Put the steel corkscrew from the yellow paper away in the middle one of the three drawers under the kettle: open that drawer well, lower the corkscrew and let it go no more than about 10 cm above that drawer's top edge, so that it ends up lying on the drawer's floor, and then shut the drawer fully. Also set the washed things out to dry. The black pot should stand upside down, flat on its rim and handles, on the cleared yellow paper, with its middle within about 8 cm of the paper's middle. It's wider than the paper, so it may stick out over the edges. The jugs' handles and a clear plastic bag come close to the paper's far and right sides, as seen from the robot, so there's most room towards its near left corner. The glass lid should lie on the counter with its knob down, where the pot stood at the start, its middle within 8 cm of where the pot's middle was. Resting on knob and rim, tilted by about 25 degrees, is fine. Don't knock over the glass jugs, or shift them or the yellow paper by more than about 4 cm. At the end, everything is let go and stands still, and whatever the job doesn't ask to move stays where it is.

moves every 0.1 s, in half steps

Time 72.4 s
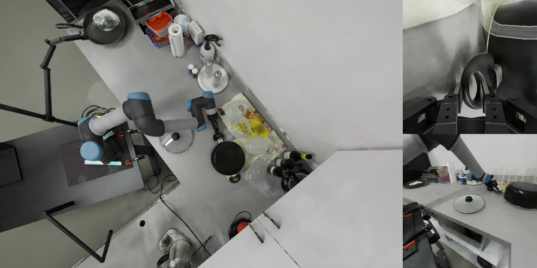C585 R536866279526550417515413452022

R500492500500498500514
R500490502500498500514
R497488510500500500514
R495486518500500500514
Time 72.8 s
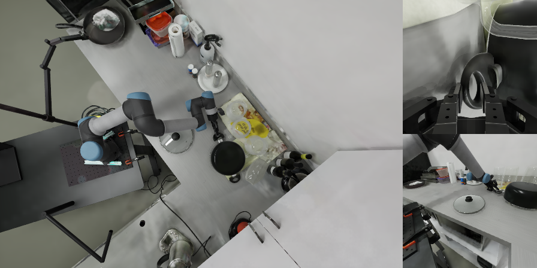C585 R536866279526550417515413452028

R490482535500500500514
R487478549
R482464567
R479454580
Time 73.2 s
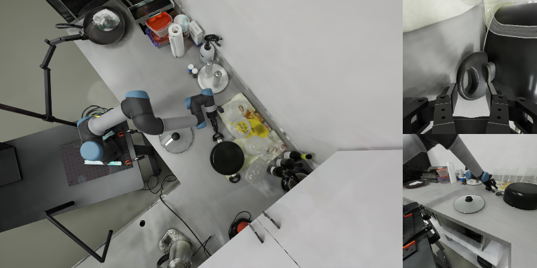C585 R534864284525550417516413452035

R489440541508504499464
R498428498514508499464
R511418459524510498464
R524412432530512496490
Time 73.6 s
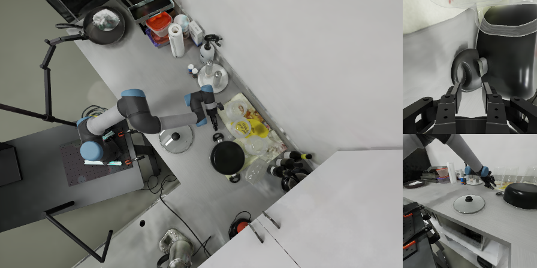C585 R534857286523554419514416448019

R535408420536514492473
R542404413537514488488
R552402412541516483500
R558402410543516481500
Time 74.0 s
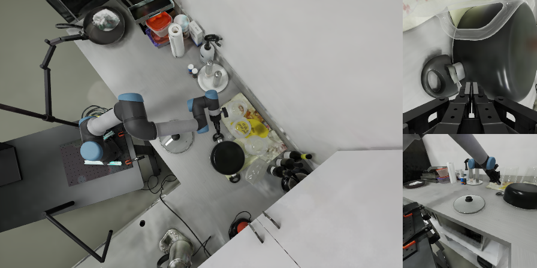C585 R538847277521565427507425434001

R562408408543514479500
R566414407541514477499
R570424403539514477499
R573434399539514477499
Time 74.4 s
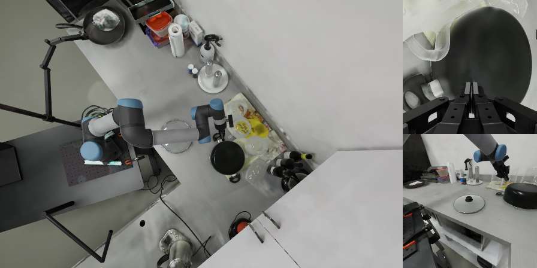C585 R546838266522575438497437422001

R577446391537514478499
R579456385537514478499
R582466376534514476499
R582474370534514476499
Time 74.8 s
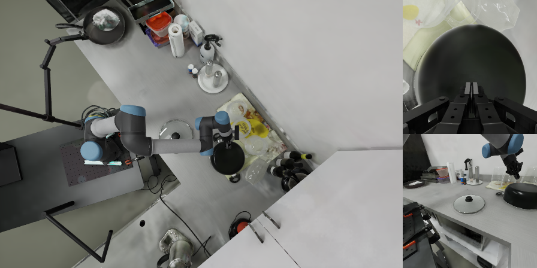C585 R555833252526582449487451414001

R583482366532512476499
R581492364532512476499
R579500364531510478499
R577506367531510478499
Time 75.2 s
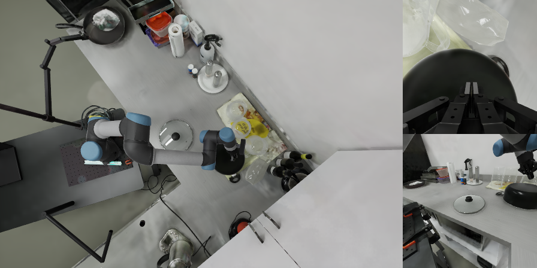C585 R565832237532586459478465409001

R574510369529508478499
R570514371529508478499
R566518375527506478499
R562522376527504478499
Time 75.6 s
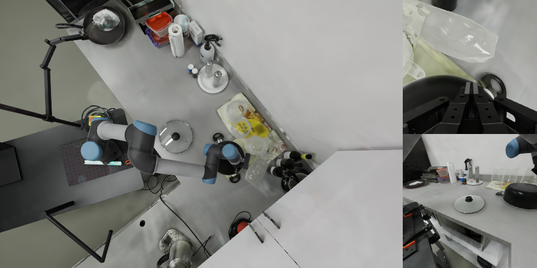C585 R573834222538587469473478406001

R562530372526502476499
R563536368528502474499
R563544364528500472499
R563550362528500470499
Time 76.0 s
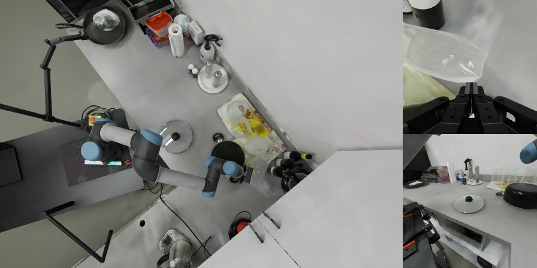C585 R581838207547586479470493405001

R559554366528496470499
R558556370528494468499
R556562382528490466499
R557566390528488462499
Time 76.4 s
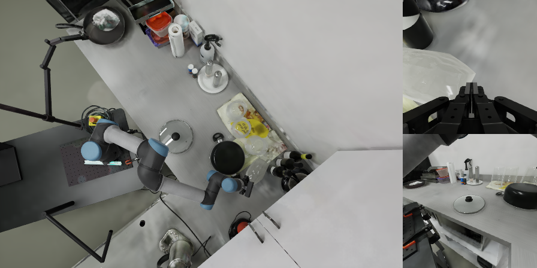C585 R588845191558581490472508404001

R559572418527482458499
R560576444527476456499
R546558465520480467499
R529540480513486477499
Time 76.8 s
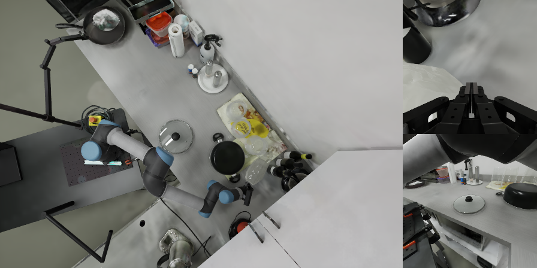C585 R595853184571570504482523404001

R515522489505492486499
R508510493501496492499
R504506496
R502502496
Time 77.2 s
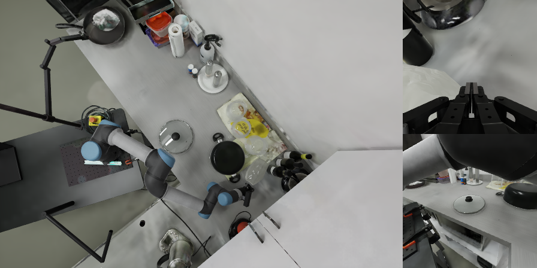C585 R596855183574567507486525404001

R500502496
hold
hold
hold
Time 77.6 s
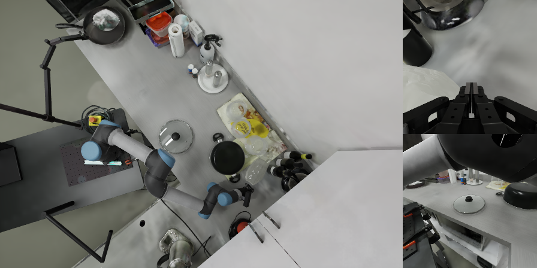C585 R596856183574567507486525404001

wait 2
R512514495
R523528490
R535538490500502500499
R541544489502504496499
R544546495501508492499
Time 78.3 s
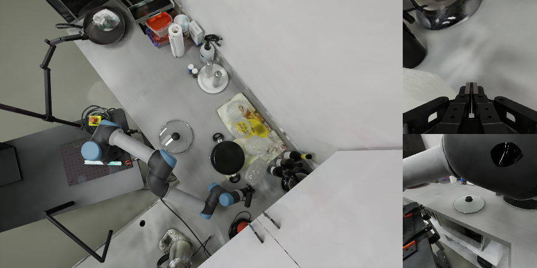C585 R600860181575566506486525404001

R542546501501510488499
R537540510501510490499
R529536514501510490499
R514526523502506498499
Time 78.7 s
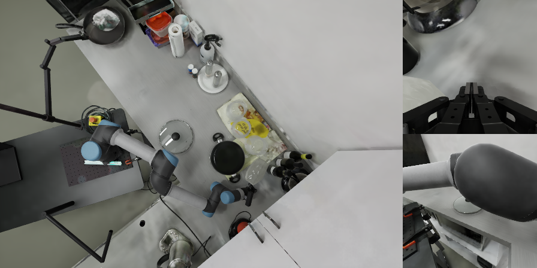C585 R604865181577563503483526405001

R502520528500502504499
R490512535501496510499
R480508537499494516499
R475502540499490522499
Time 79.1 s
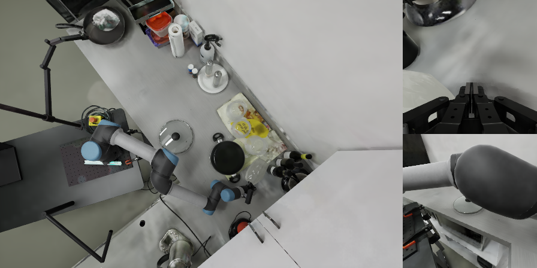C585 R603868184575566504482526405001

R471498540498488524499
R469496540498488528499
R469494540498486528499
R469492540496486528499
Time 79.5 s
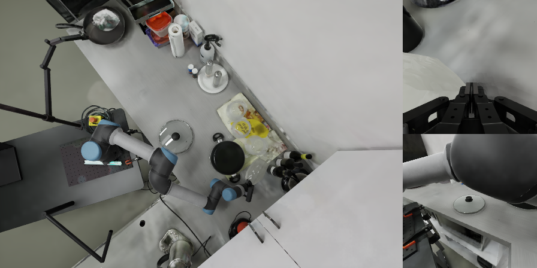C585 R599868188567574507484523404001

R471492540496488526499
R471492540496488524499
R472492538496490524499
R474492538497490522499
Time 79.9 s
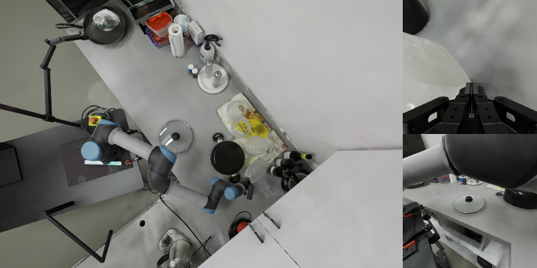C585 R595869192558581508486520403001

R474492538497490522499
R482492529497492516499
R487492523499494512499
R495490516498496506499
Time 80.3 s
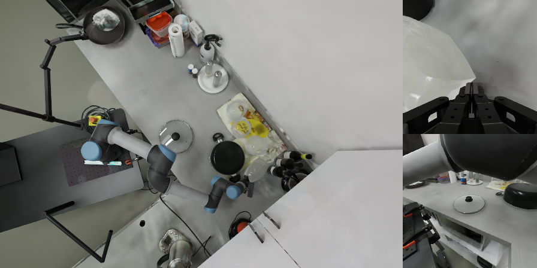C585 R593869195551585509487518402001

R499490512
R501490508
R503490508
R502490506
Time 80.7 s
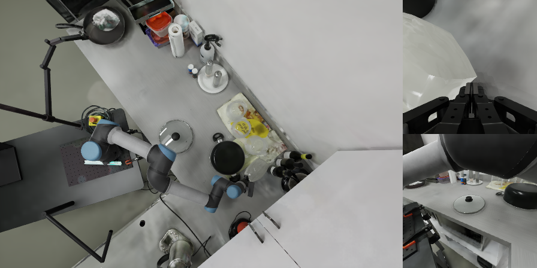C585 R592868195550586509488518402001

R502492504
R502496502
hold
hold
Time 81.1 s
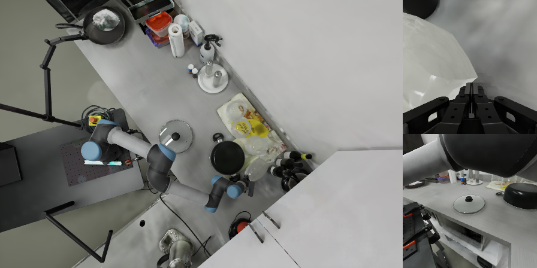C585 R593868196550586509488518402001

hold
R505500486502502494499
R508500473501504488499
R517502461499500478499
R525506452498498472499
R535512454496492466499
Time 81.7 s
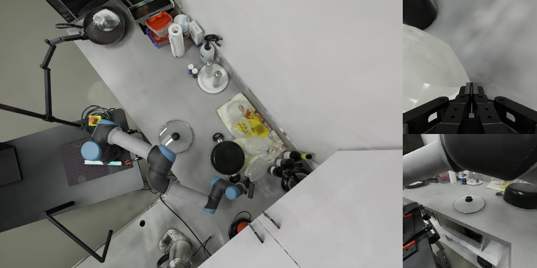C585 R595866193557582509490518402001

R541516457492488462499
R548516469489484461499
R551516479487482461499
R549516491488480463499
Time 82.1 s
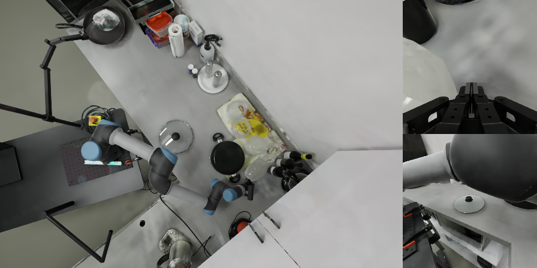C585 R601867189569572510499515401001

R546516501488480467499
R537518510490482475499
R529516516493484480499
R515516519495486490499
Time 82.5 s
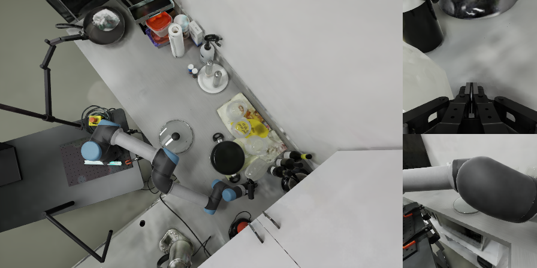C585 R606867190576563512508510401001

R504516524500486498499
R492516525502490506499
R482516527505492514499
R476514528507498522499
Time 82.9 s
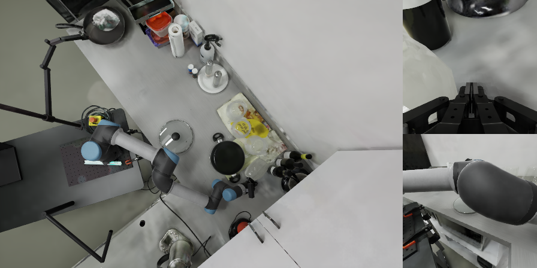C585 R606868193575564516512510401001

R472508528510502525499
R468506526510506529499
R468504524510508529499
R465504522510510529499
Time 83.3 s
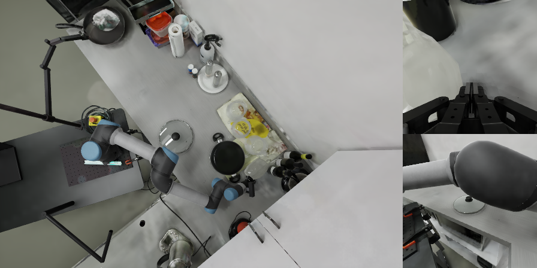C585 R603869196568571517509515402001

R465506522508510528499
R465506522508512526499
R465506520508512526499
R475506516505510518499
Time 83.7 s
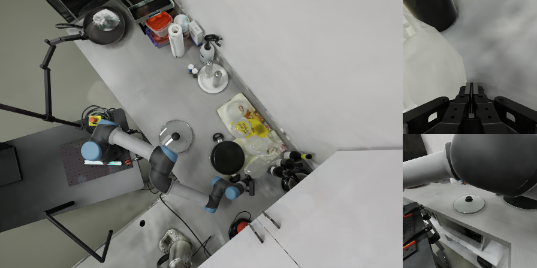C585 R599869198561578517503519402001

R481506511505506514499
R488504507503504508499
R492504505
R496504502
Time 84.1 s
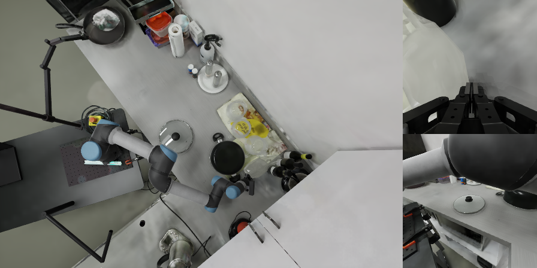C585 R597869199558580517500520402001

R498504502
R498504502
R498504500
R492506503500500506499
R488506503501498512499
R482506505501498518499
R480508505501498522499
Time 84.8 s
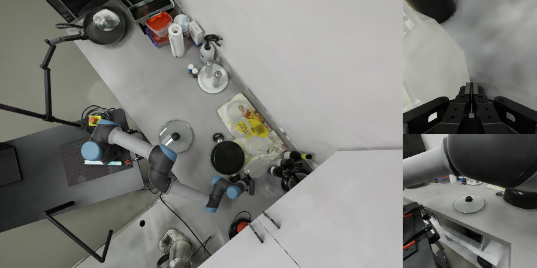C585 R596869200555582517499521402001

R478508505502496524499
R476508506500496524499
R476510506500496524499
R476510504500496524499
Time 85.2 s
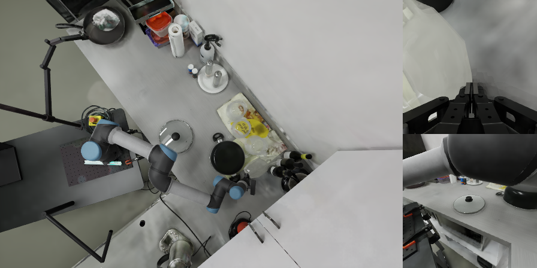C585 R593869200546587518498521402001

R482510503499498518499
R488508501501498512499
R492508501501498508499
R496508500
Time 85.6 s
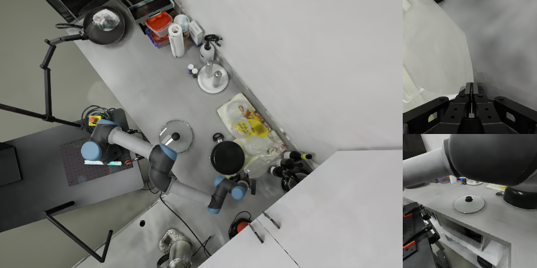C585 R592869201540590518498521402001

R498508500
R500508500
R500508500
R500508500
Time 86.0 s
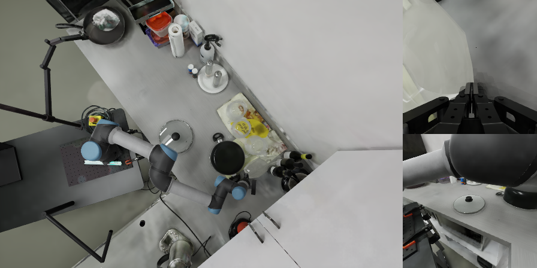C585 R592869201539590518498521402001

R500508500
R500508500
R500500496
R498492494
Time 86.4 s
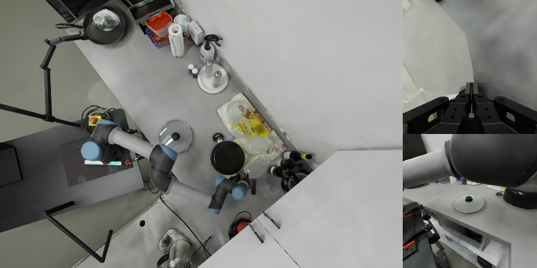C585 R592869201539590518498521402001

R497476486
R497460478
R494438474
R494418474
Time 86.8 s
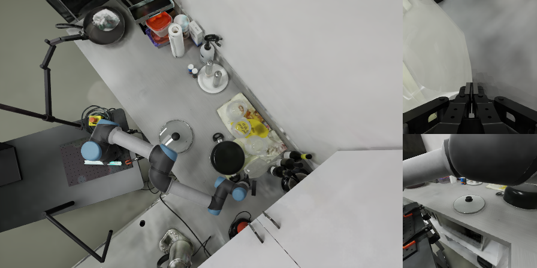C585 R591866199538590519498521402001

R491400483498502500499
R487388491496502502499
R479376511494502506499
R472370528493502511499
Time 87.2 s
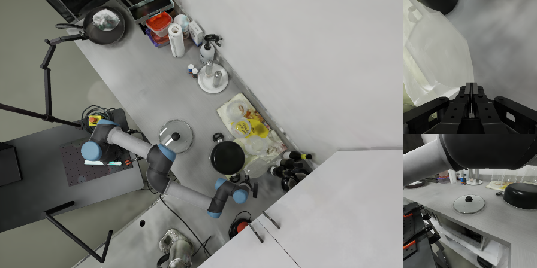C585 R589854199537591517497520402001

R455366553487500519499
R443366574486498525499
R422382593480494531499
R405398609476492538499
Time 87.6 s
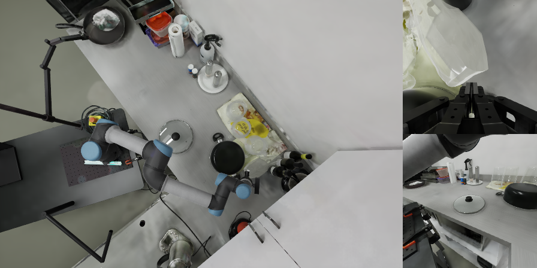C585 R583840207528595512497514401001

R388424622471486542499
R374444629469482546499
R366466631467478548540
R360480631465474550540
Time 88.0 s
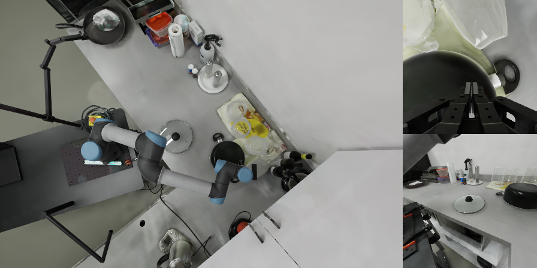C585 R569833222508600501502501400001

R360492626465472548540
R362500621467470548540
R369506613469470544540
R373508607471470542540
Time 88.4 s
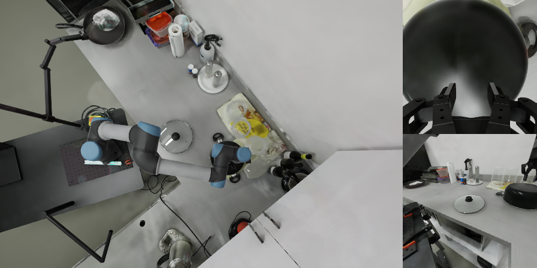C585 R552834237488598487515489402040

R378512600471468540540
R380514596473468540540
R382516592472466538540
R382518590472466538528
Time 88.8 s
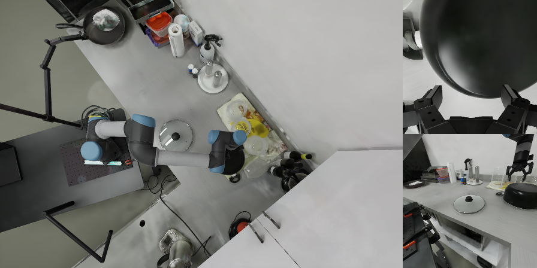C585 R538836249474593473531482407076

R382520588472464538513
R382520588472462538505
R378522590473460540500
R372524593471458540500
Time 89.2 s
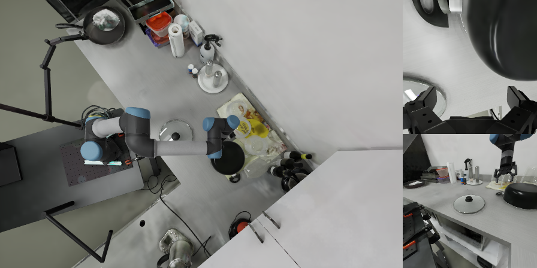C585 R523840260465584458548478415085

R362526597469452544500
R353528604467448546500
R345530606465442548500
R341530607465440548500
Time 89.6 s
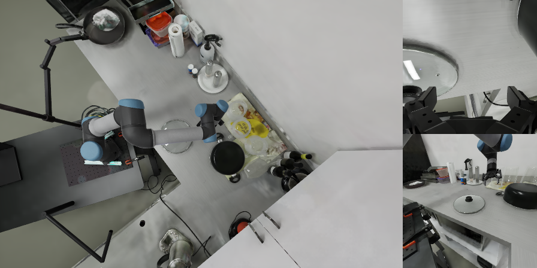C585 R506844272460569440569479431085

R339528605463436549500
R338528603463436549500
R338526599463434547500
R340524595463434547500
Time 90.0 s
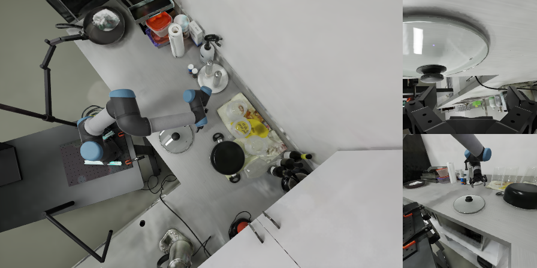C585 R486848285467551420588487455085

R351520586467438542500
R365518577470442538500
R401512555478458528500
R436506534487472517500
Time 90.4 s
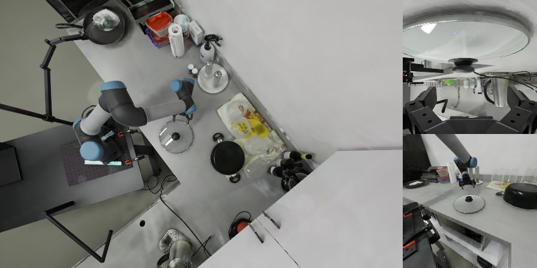C585 R470850294480535408598498478085

R463502518493484509500
R483500509496492504500
R492498503
R496496500
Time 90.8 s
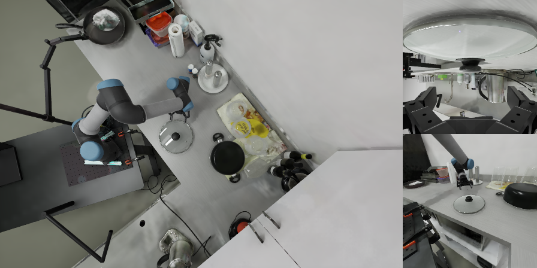C585 R467851296484532407599500483085

hold
hold
hold
hold
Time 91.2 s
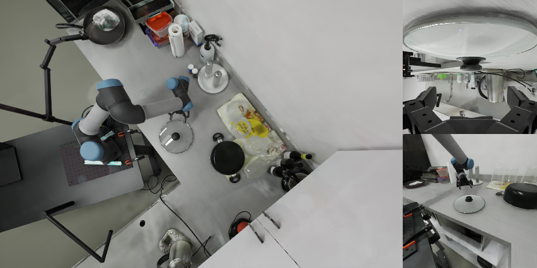C585 R467850296484532407599500483085

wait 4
R496516464
R489532431
R483542401
R480548385
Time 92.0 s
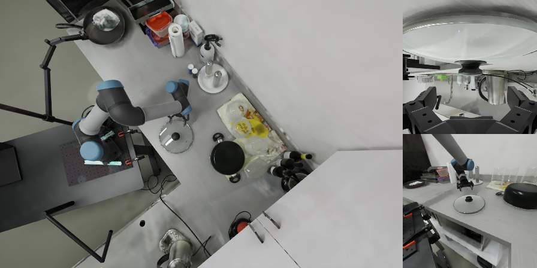C585 R466853289484532407599500483085

R479544387
R479538395
R482530411
R485524423
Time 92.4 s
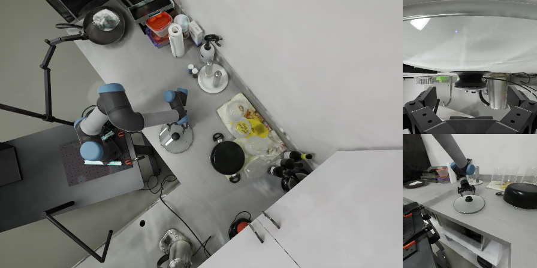C585 R463858277484532407599500483085

R490516447
R494510464
R497504480502500500460
R499502488502500500460
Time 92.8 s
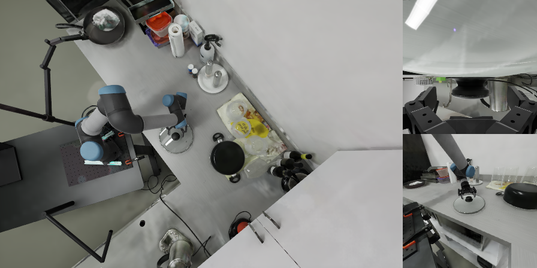C585 R462860272484533407599500483085

R500500494502500500460
hold
R500500498500500500460
R500500500500500500460
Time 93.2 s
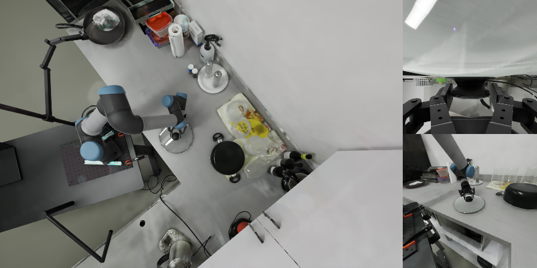C585 R462860271484533407599500483045

R500500500498500500460
R500500500500500500460
R500500500500500500460
R500500500500500500460
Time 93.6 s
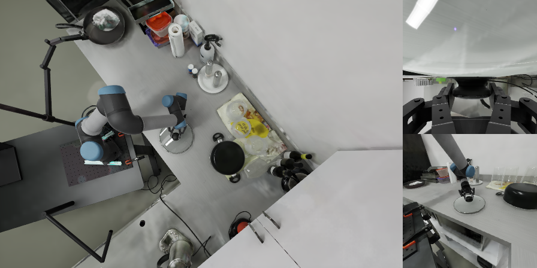C585 R462860271484533407599500483041

R500500500500500500460
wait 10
R500482504
R501466508
R503448512
R503436516
